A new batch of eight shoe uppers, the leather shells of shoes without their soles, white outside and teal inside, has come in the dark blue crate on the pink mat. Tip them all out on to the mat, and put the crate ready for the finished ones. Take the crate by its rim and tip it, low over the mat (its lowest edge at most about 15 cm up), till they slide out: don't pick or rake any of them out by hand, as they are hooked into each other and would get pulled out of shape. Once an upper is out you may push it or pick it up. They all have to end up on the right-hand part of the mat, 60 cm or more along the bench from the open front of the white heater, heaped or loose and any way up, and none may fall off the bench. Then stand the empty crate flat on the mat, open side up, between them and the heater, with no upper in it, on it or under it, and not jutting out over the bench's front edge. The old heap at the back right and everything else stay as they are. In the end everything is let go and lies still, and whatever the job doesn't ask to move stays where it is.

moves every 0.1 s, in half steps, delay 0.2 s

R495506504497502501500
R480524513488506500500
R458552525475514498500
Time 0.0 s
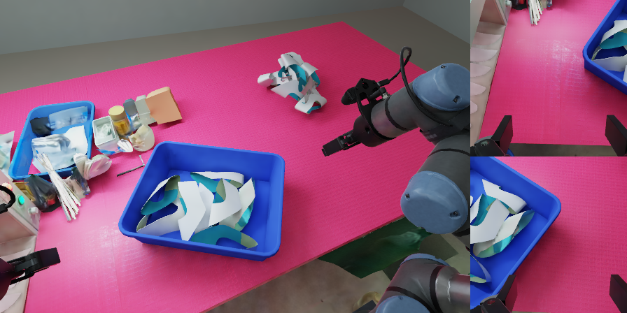C548 R561631381478588543589500546087 L401630302481588544590497544088

R437582538462522497500
R428610546451528495500
R423634553445534493500
R426650552442540491500
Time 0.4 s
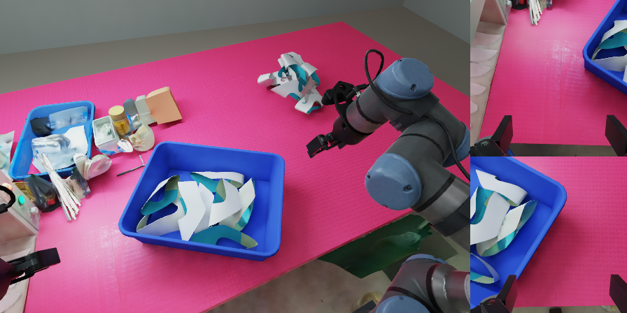C548 R553642386483594529593505536087 L401630302481588544590497544088

R431662548442544491500
R442664542443546489500
R453660532448542488500
R466640523455538488500
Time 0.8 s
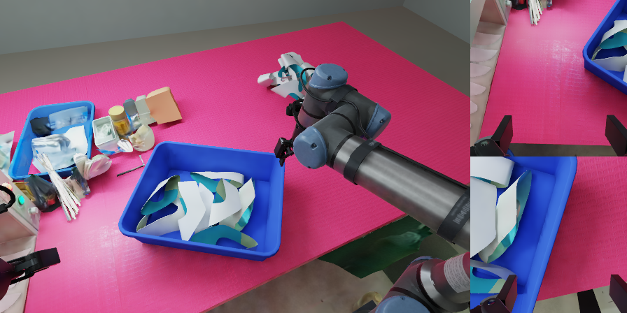C548 R540669395491600497599509509087 L401630302481588544590497544088

R476612515466530490500
R486570510478520493500
R495530504491508496500
R499506502
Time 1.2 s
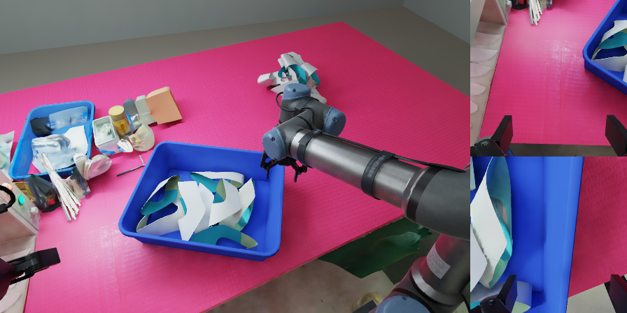C548 R534693399495596472599501486087 L401630302481588544590497544088

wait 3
L498498503
L490494512498504499500
L478488526495506497500
L466484545492510495500
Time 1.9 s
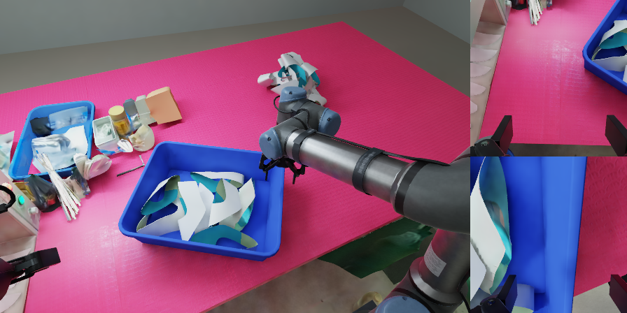C548 R534695400495595470599500483087 L401629302481588544590497544088

L456486565488514492500
L449490586487518491500
L444500606484520492500
L445514631483520494500
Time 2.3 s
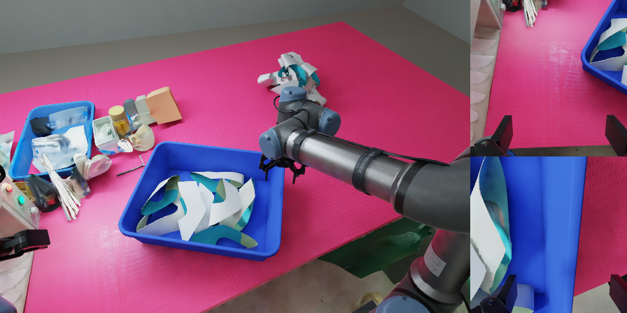C548 R534695400495595470599500483087 L394627311487590541593496538088

L448532652480522494500
L457550674480524494500
L472572691479526496500
L493596704479528496500
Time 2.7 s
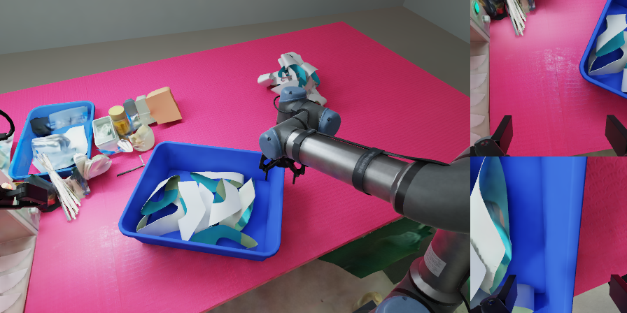C548 R534695400495595470599500483087 L385630335496595531597496525088

L514618711477528499500
L534636710477528499500
L558650699477526502500
L575656683480524501500
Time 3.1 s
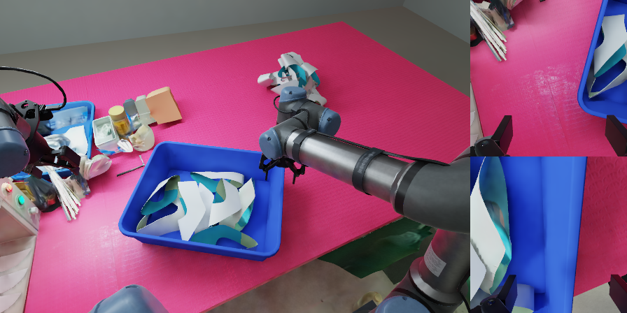C548 R534695400495595470599500483087 L383644367501598520599496511088

L588658663481524504500
L593650640483522504500
L591640613485520505500
L583620586489514502500
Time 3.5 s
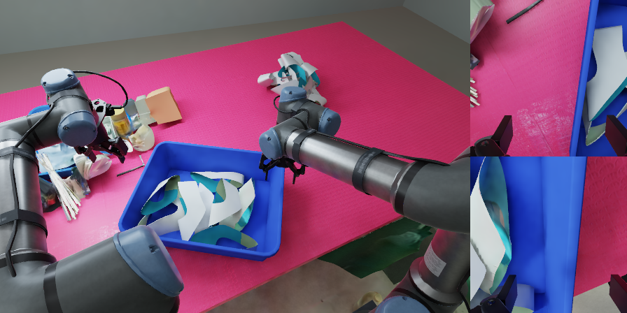C548 R534695400495595470599500483087 L397675405502600505600498493088

L565592561492510505500
L541558536496506502500
L518526516
L502506504
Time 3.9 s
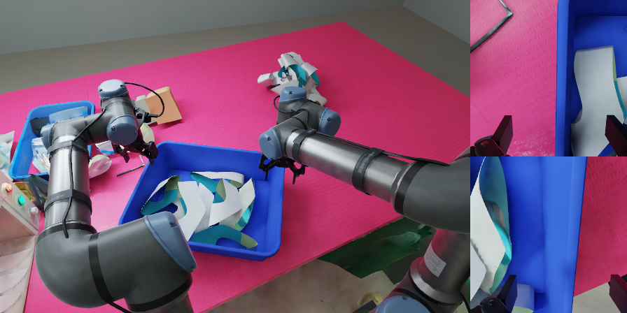C548 R534695400495595470599500483087 L411695420500600499599500485088

hold
hold
hold
R501508498494500501460 L502510501494500501460
R503516499492500502460 L502518501492500502460
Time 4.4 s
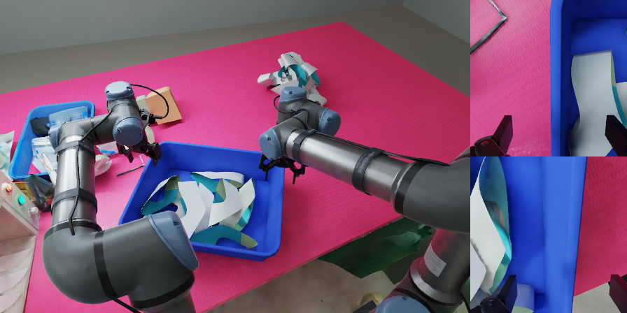C548 R534695400495595470599500483087 L412697421499600498599500484088

R503522499489500502460 L503524499489500502460
R502524501489500502475 L501524498489500502476
R500524500489500502492 L501524498487500501491
R503522499489500502500 L501524498487500501500
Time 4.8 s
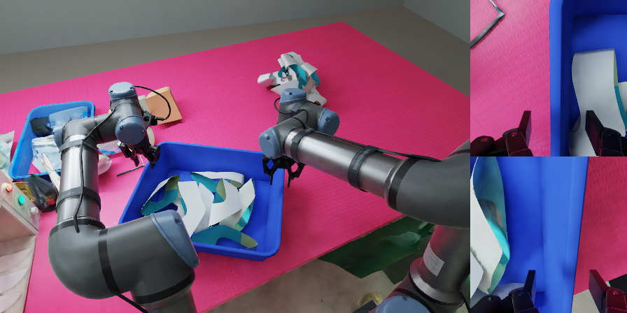C548 R534698400494594465599500484050 L413700421499600494599500483050

R503522499489500502500 L503524499489500502500
R503522499489500502500 L503524499489500502500
R500524500489500502500 L503524499489500502500
R501522498489500502500 L501524498489500502500
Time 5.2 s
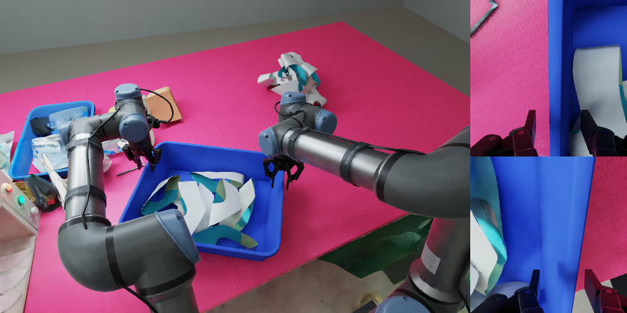C548 R535702400493591460599500484045 L413703421498599487599500483046

R503522499487500501500 L503526499489500502500
R503522499490500501500 L503524499489498502500
R500516500493500500500 L503518499493498500500
R500512500 L501512498
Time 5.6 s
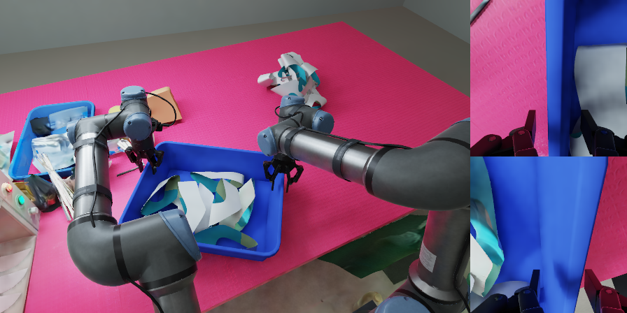C548 R535707400492588452599500484045 L413708421496598480599500483046

R500506500499500502460 L498506499500500500460
R500502500500500500460 L498504499500500500460
R498502499500500500460 L498500499500500500460
R498500499500500500471 L498498499500500500471
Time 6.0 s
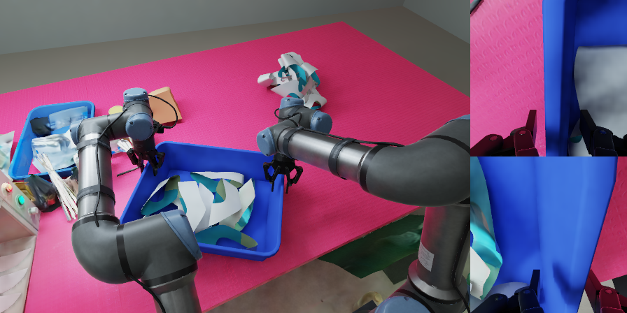C548 R536708400492587450599500484045 L414710421496597478599500484044

R497500498500500500476 L500498500500500500476
R498500499500500500476 L500498500500500500476
R498500499500500500476 L500498500500500500476
hold
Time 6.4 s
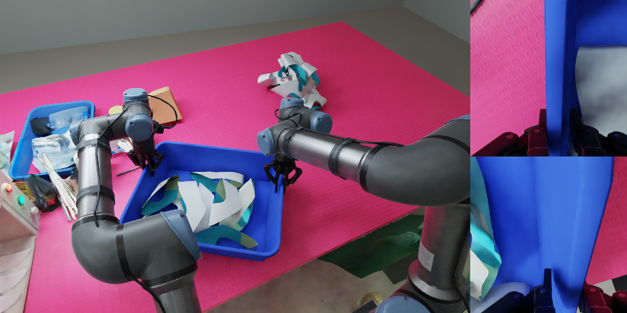C548 R536709400492586450599500484023 L413710421496597478599500484024

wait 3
R498492499 L500490500
R498484499 L500482500
R498472499 L502472501
R497466501 L502470501
R497462501 L502468501
R497464501 L500468500
R497466501 L500472500
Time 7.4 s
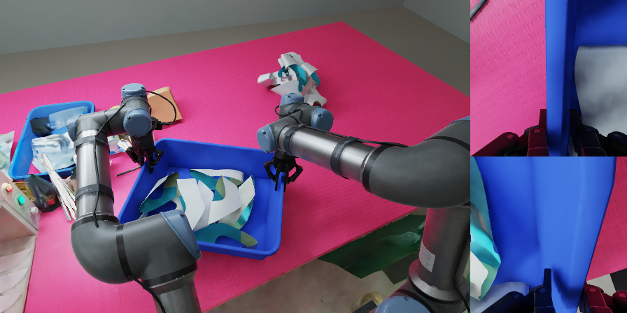C548 R536704400492586450599499484023 L413705421496597478599500484024

R497480501 L500486500
R499490502 L503496499
R499496502
R499496502
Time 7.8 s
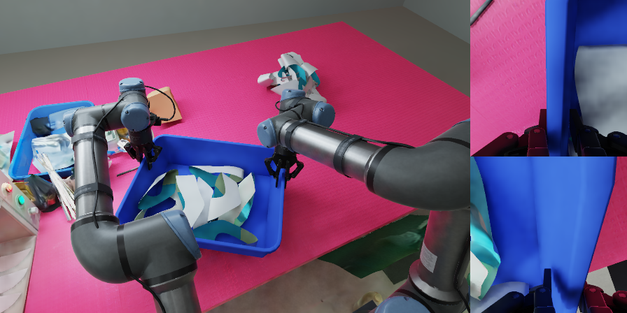C548 R536700400492586450599499484023 L413701421496597478599500484024

R499496502
R499496502
R499496502
R499496502
R499496502
R499496502
R499496502
R499496502
R499496502
R506492509502498501490 L508494503
R514488519504498500490 L514490504503498499490
R520486525506496502490 L519488503506496499490
R522486526504496500490 L521490501506494499490
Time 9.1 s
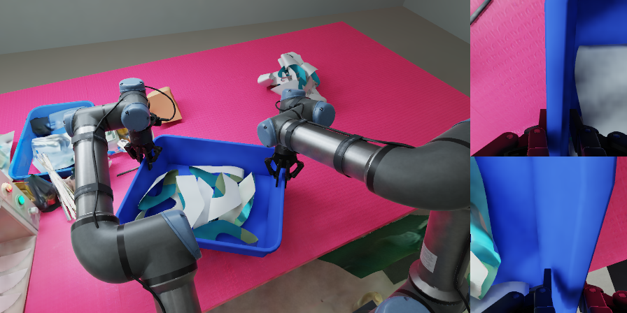C548 R536700400493587450599499484023 L414701421496597478599500484024

R520484525504494500490 L519482503506494502490
R522484526506494499490 L518484505504494500490
R521488523506494499490 L518486505504496500490
R521488523504496500490 L518484505506496499490
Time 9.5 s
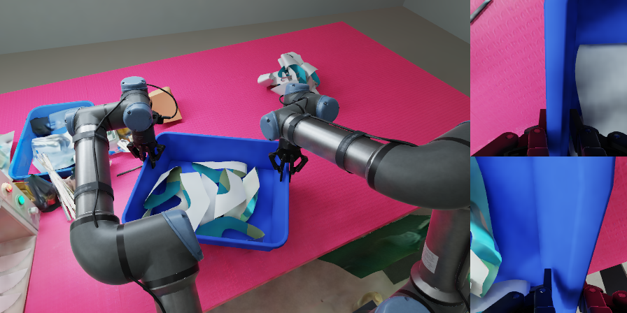C548 R540697405494588453599500487023 L417699421497598480599500487024

R521486523504496500490 L519482503507496500490
R522486526504496500490 L519482503507494500490
R522488526506494499490 L519484503507494500490
R522488526507494500490 L520484506506494499490
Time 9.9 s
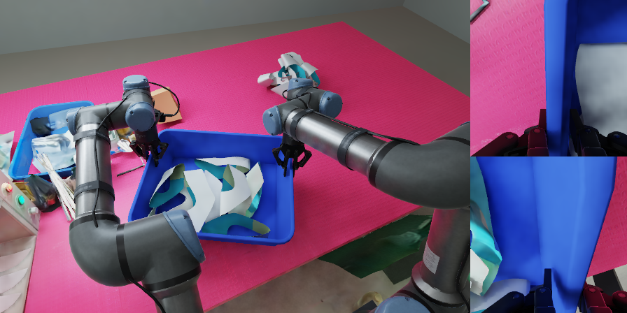C548 R544695409496589455599500490023 L420697422498599483600500490024

R521488523507494500490 L519484503506496499490
R522486526506496502490 L520482506507496500490
R522486526504496500490 L519484503506496502490
R514490519 L514488504
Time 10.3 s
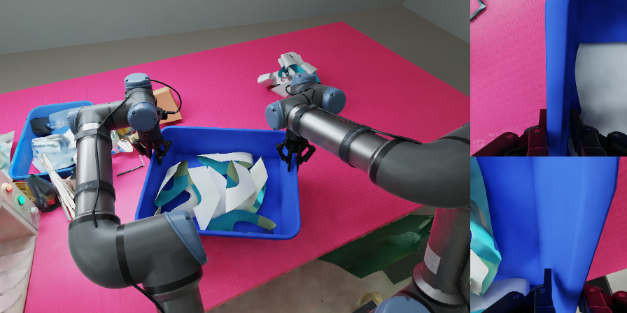C548 R547694412497591458600500493023 L423695422499599486600500493024

R514492516504496498490 L513488501504496500490
R514490519506496499490 L515486503504496500490
R520488525507494500490 L521484504507494500490
R522486526506496502490 L522482507507496500490
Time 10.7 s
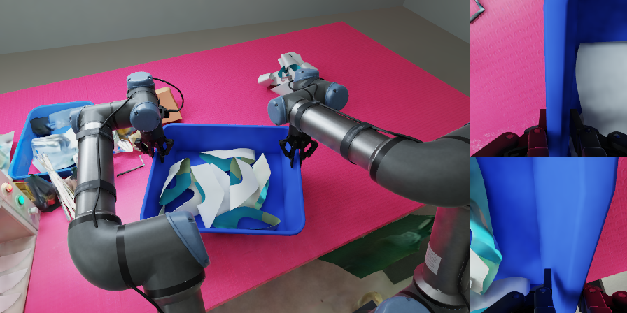C548 R550692416499592461600500496023 L426694423499599489600500496024

R520488527506496502490 L521484504507496500490
R520488527507496500490 L521484504507496500490
R519488526506494499490 L519486503507494500490
R519486526507494500490 L521484504507494500490
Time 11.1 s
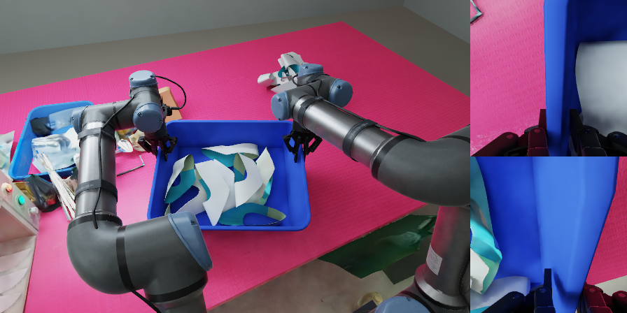C548 R554690421499593464600500498023 L429692423500600493600500498024

R513490518 L515488503504496500490
R514492516504498500490 L515486503504496500490
R516490520504496500490 L517486504506496502490
R520486527506496502490 L523484505509496501490
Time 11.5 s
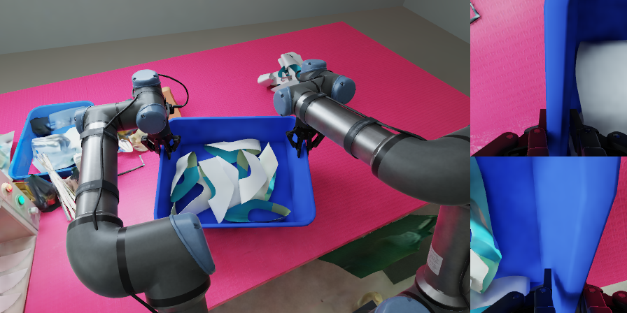C548 R557688425501595468600500501023 L432690424500600496600500501024

R520488527507494500490 L523486505509496501490
R519488526507496500490 L521484504507496500490
R519488526507494500490 L521484504507494500490
R520488527506494502490 L523484505507494500490
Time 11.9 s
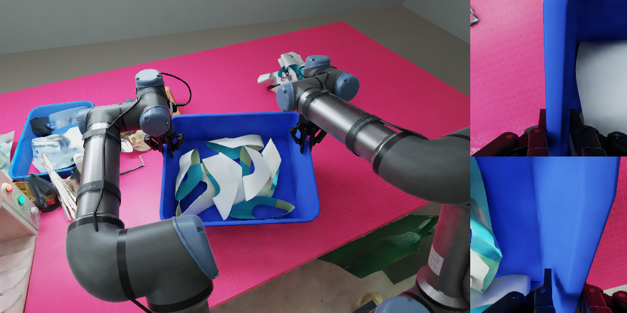C548 R560686429501596471600500504023 L435688425500600500600500504024

R519488529506494502490 L521484504507494500490
R511492519 L514488504
R511492519506498502490 L514488504506498502490
R515492521507496500490 L517488504506496502490
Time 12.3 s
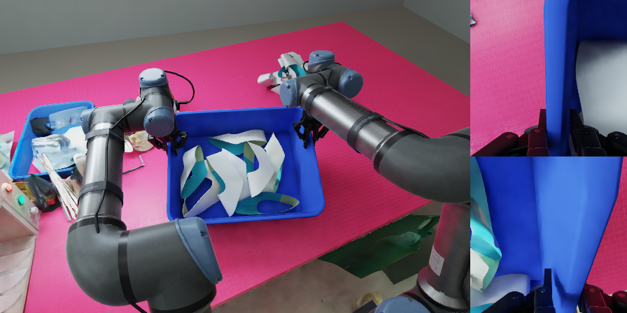C548 R563684433502597475600500507023 L439686425500600504600500508024

R520488527509494501490 L523484505509496501490
R519486526507494500490 L523484505507494500490
R519488526506496502490 L523484505509496501490
R518488528507496500490 L523484505509494501490
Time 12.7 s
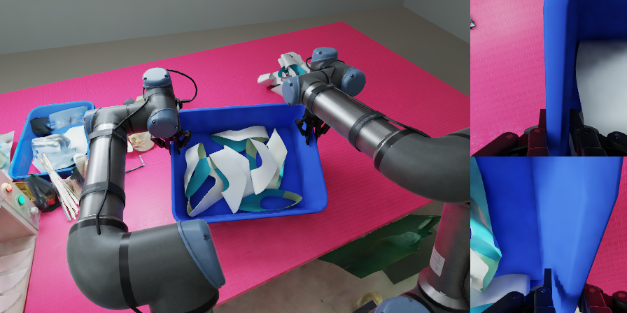C548 R566683437502598479599500510023 L442685426499600507600500510024

R518488528509496501490 L523484505509496501490
R519488529509494501490 L523484505507494500490
R514492519504496500490 L517488504
R511490519504496500490 L517490504506496502490
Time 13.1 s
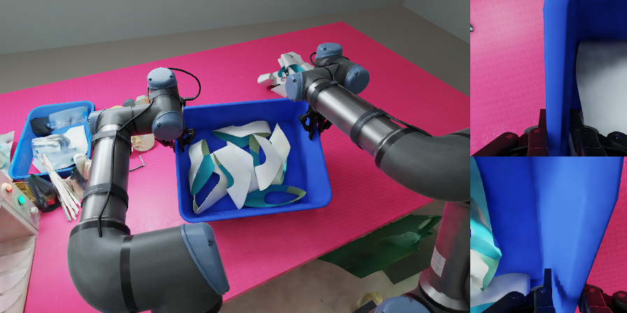C548 R569681441503598482599500512023 L445683427498599511599500513024

R513492520504496500490 L516488505506496502490
R518490528508494503490 L523486505508496503490
R518490528508494503490 L523484505509496501490
R517488530508496503490 L523484505509496501490
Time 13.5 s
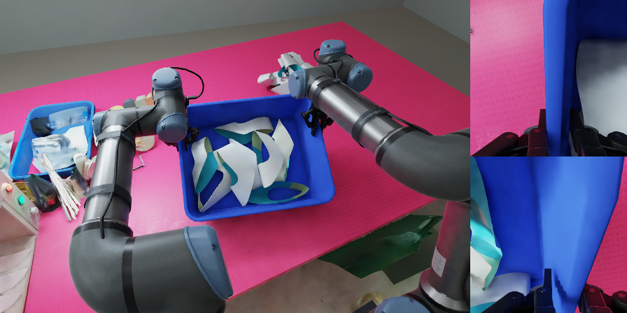C548 R571680445503599486599499515023 L448682427497599514599500515024

R517488530506496502490 L523486505509494501490
R518488531506496502490 L525484506506494502490
R518488528507494500490 L525486506508494503490
R511492519506496502490 L516488505504496500490
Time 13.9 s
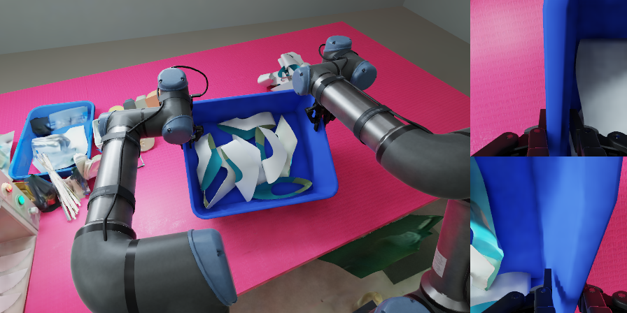C548 R575678450502600490598500518023 L452680428496598519598500519024

R511492519506496502490 L516490505506496502490
R512492522506496502490 L518486505506496502490
R516490527508494503490 L523486508509496501490
R517490530508494503490 L525484506509496501490
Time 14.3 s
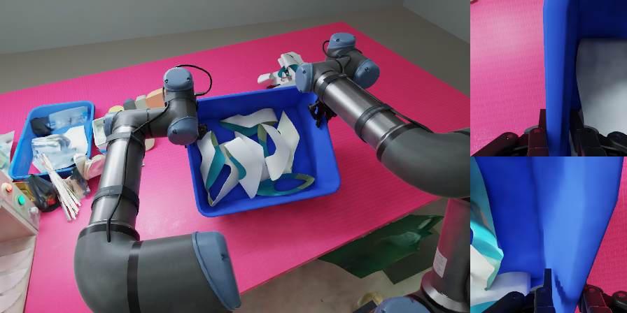C548 R577677454501600494598500521023 L455678429495597522598500521024

R517490530508494503490 L525484506511496502490
R517488530508496503490 L525486506509494504490
R515488529509496501490 L525486506508494503490
R517488530508494503490 L525486506509494501490
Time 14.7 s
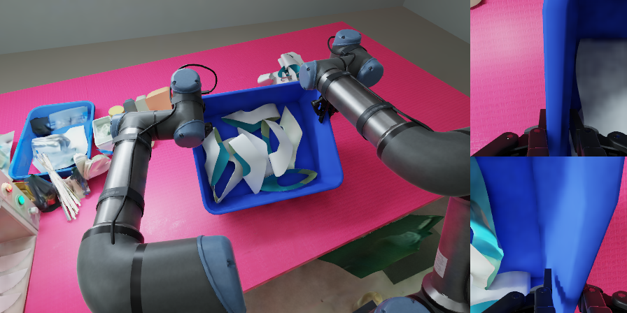C548 R580675459500600499597500524022 L459677430493596527597500524024

R509492520506496502490 L517488504506498502490
R511492519506496502490 L518488505508498503490
R510492521508496503490 L517486506508496503490
R517488530509494504490 L525486506511494502490
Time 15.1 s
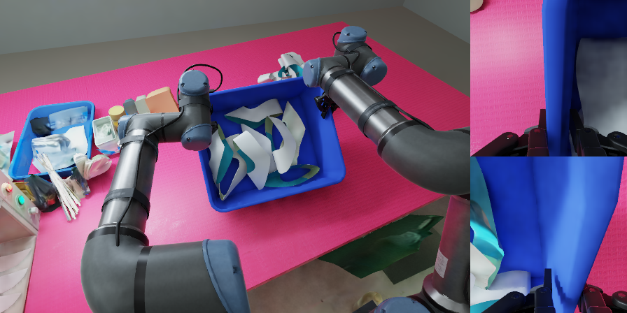C548 R583674463499600503596500527023 L462675431491595530596500527024

R515488529511494505490 L523484508512494503490
R515488529512496503490 L523484508512496503490
R515488529512496503490 L523484508512496503490
R515486529509494504490 L525484506512494503490
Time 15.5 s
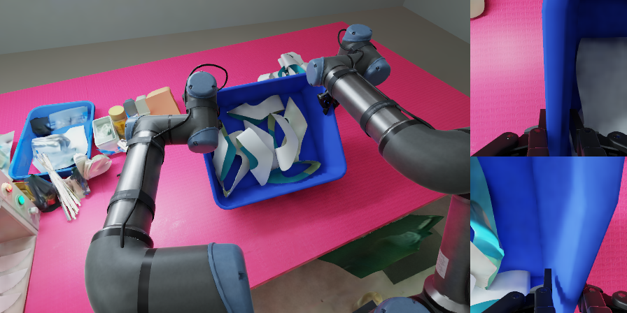C548 R585673467498600507596500530022 L466674432489593534596500530024

R513488525508494503490 L523486505511494502490
R513490525511494505490 L520486506512496503490
R513490525514496504490 L522484507514496504490
R515490529517496506490 L526482507517496506490
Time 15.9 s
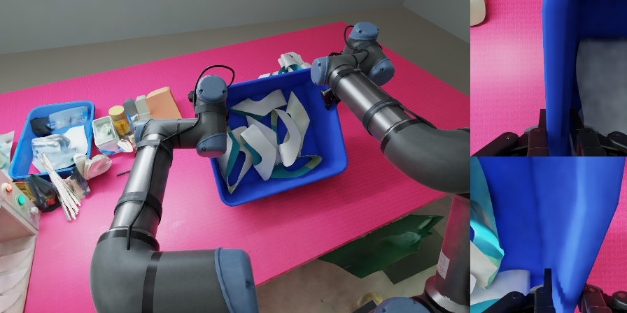C548 R588671473495599514594500533022 L470672433485590541594500533024

R515484529516496505490 L525482509517494506490
R515486529516494508490 L525482506517494506490
R510488518511496505490 L518486505512496503490
R509492520515496507490 L517488504516496505490
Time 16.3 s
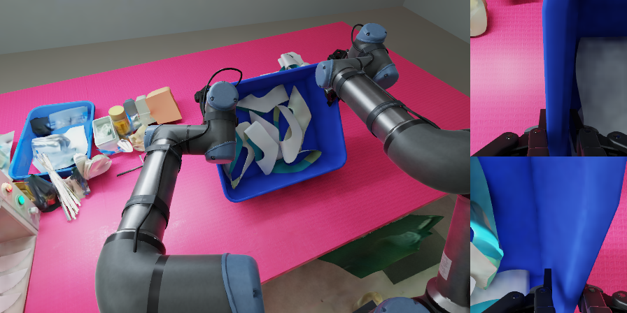C548 R591669478492597524594500535023 L474670435481585549593500536024

R510490521517496506490 L519488507519496507490
R515488529522494510490 L525484509524494511490
R513486528524494511490 L523482508525496509490
R513488525527494513490 L523486508527496510490
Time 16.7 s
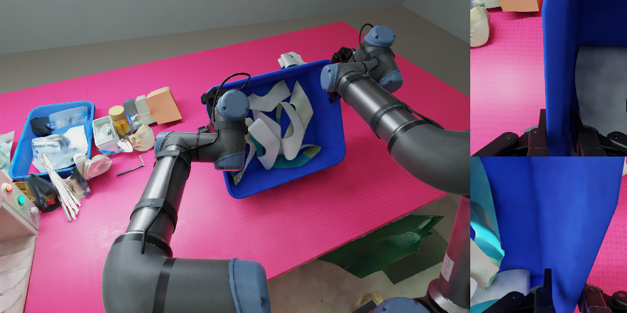C548 R593668482487594532593500538023 L477669436476579556592501538023

R510488521528496511490 L519488507528496511490
R508486517528496511490 L516486505529496514490
R504486512527498513490 L509488504528498511490
R503486507527498513490 L508488503528500511490
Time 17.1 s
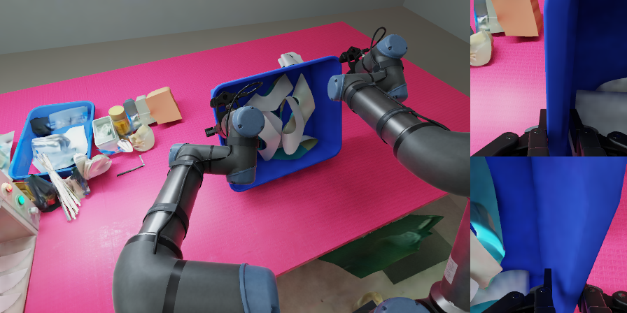C548 R595667487479586547591500541023 L481666437469567567591500541023

R502482501527500513490 L504486500528500511490
R502482497527500513490 L504488498527500513490
R503482492527500513490 L504486493527500513490
R502482489527500513490 L505486492526500512490
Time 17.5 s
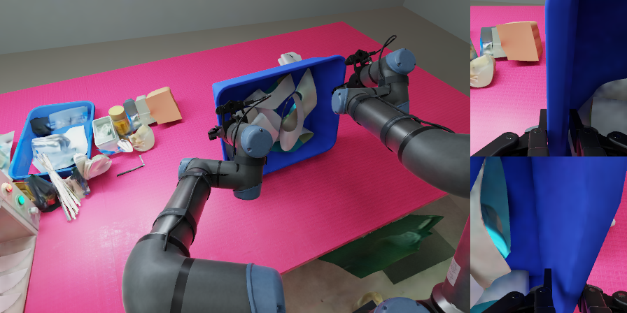C548 R596665488473575560591500541023 L482664438465552578591500541023

R504480486527500513490 L506486487527500513490
R504482486527500513490 L509486487527500513490
R505482484527500513490 L510488485527500513490
R507482485527500513490 L510486485527500513490
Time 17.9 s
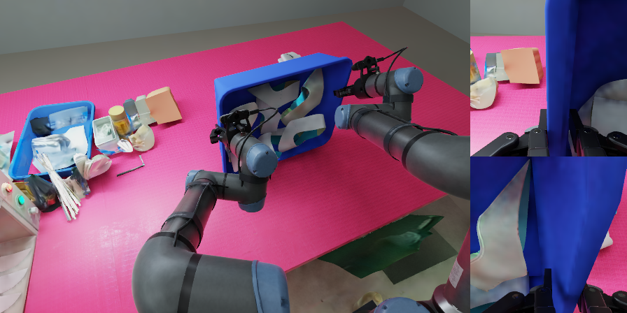C548 R596663486468563571591500541023 L482662436461537584591500542023

R505484484527498513490 L508486484527500513490
R505486484529498514490 L509484482527500513490
R506488483528500516490 L510480480526500515490
R509490479525500516490 L511476479526500515490
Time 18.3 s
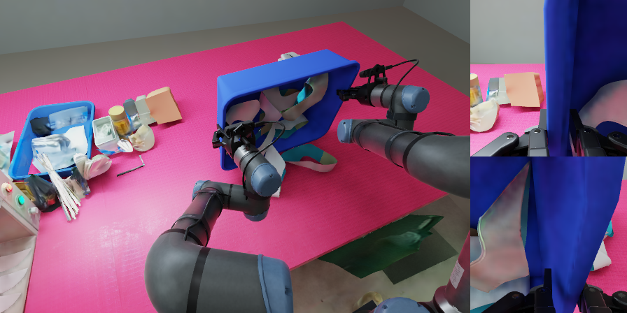C548 R598660484463545581591500541022 L483659433459516590591500542023

R508492484519500512490 L510480485520502513490
R506494483519500512490 L510482485520502510490
R507494481522500514490 L511478483520502513490
R510492478525500516490 L512476477526500515490
